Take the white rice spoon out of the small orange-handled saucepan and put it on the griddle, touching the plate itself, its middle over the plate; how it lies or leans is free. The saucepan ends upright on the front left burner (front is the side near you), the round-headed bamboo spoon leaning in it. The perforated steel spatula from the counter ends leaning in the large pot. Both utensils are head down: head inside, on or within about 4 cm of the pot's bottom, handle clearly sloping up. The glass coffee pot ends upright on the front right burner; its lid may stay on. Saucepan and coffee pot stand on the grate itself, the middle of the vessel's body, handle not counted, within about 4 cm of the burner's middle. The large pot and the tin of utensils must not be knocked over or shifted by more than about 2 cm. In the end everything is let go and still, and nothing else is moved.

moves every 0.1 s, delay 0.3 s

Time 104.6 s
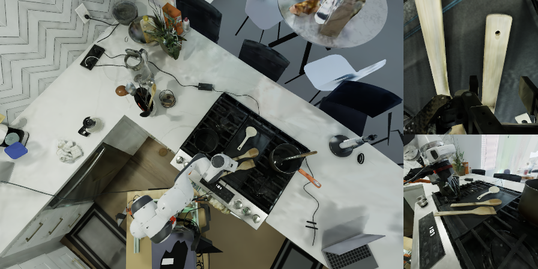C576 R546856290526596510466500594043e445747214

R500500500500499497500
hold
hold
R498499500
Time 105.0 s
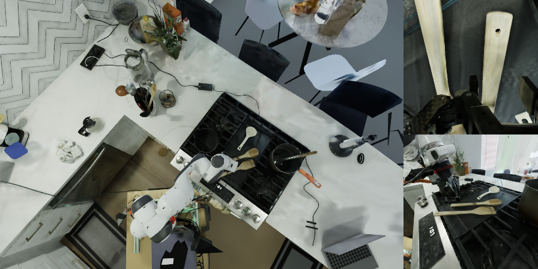C576 R547856291528596510466500594043e445747214

R498499500
R498498500
R498498500
R498498500
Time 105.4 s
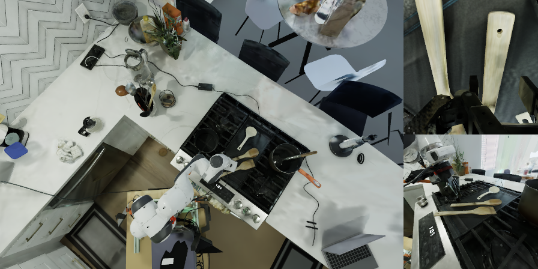C576 R547856291529595510465501594043e445747214

R498499500
hold
hold
hold
hold
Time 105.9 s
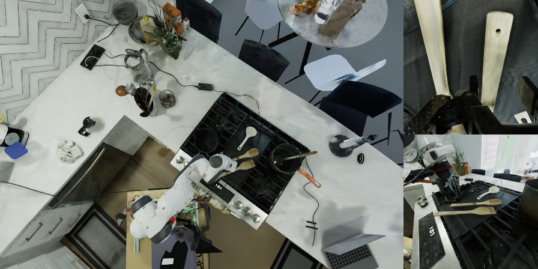C576 R546856291529595511465500594043e445747213

R502507500
R504513501
R506519502
R508521504
R509522505
R509520505
R509517505
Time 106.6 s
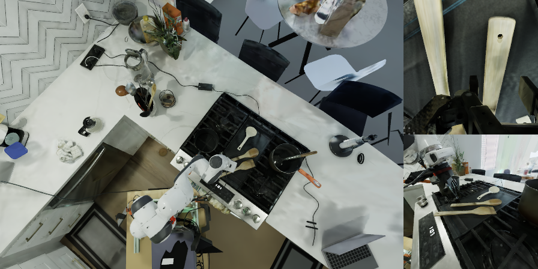C576 R546858290529595510465501594043e445747214

R509515505
R509514505
R509514506
R508512505
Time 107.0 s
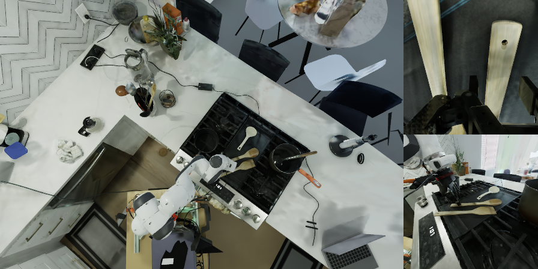C576 R547863290529595509465502594043e447748217

R508509505
R507506504
R507504504
R507503504
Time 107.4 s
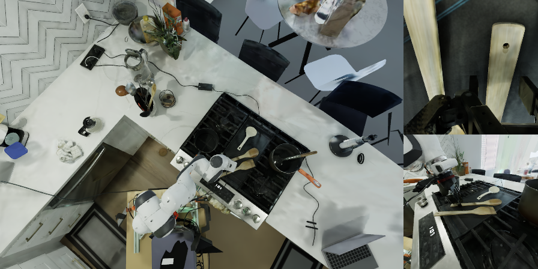C576 R547865291529595509466501594043e448748219

R507503504
R506503504
R506502503
R505501502
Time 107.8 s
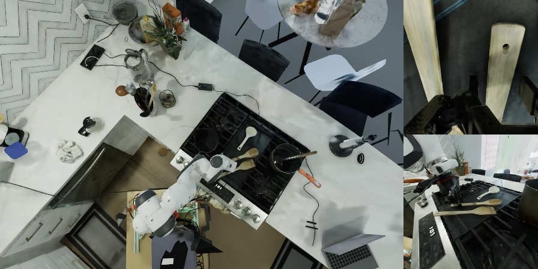C576 R548866291529595510466501594043e448749220

R504500502
R501499501
hold
R498499501
